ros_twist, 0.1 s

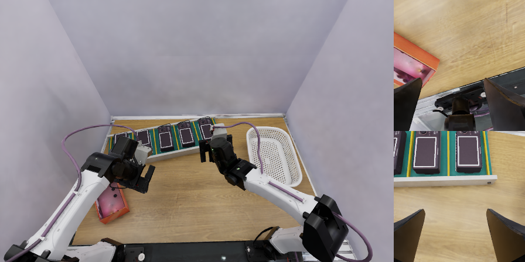R 373 -97 207, 90 15 -42, 17 -99 1, 86. L 228 218 197, 30 -14 -95, -41 -91 0, 86. Camera -66 -8 887, 62 -3 -78, -5 -100 -1

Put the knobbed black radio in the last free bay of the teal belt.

finished: true
